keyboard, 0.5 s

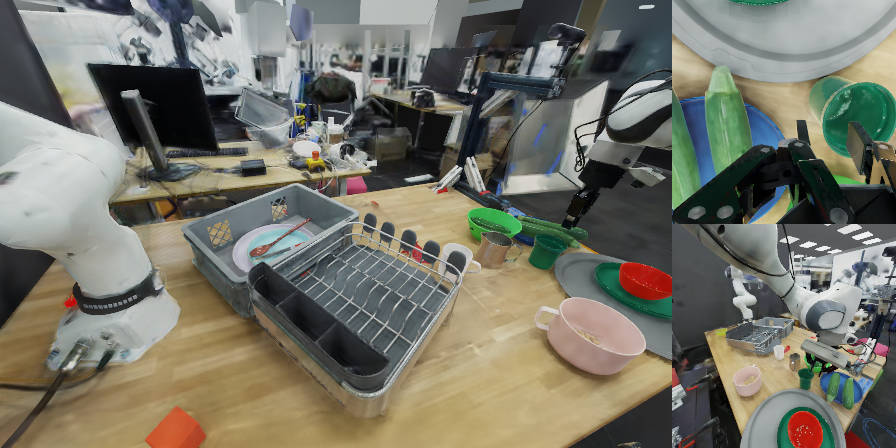R 649 393 616, -15 98 -12, -81 -19 -56, 34. Camera 520, 1 55 83, 100 -2 0

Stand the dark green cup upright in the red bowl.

-
